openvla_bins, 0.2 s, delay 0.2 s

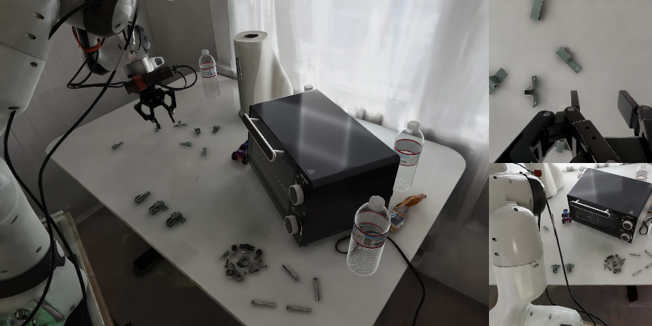R -263 -135 1121, 33 84 44, -89 43 -15, 47. Camera 647, -9 -78 -62

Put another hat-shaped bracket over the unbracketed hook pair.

132 123 140 134 129 136 134
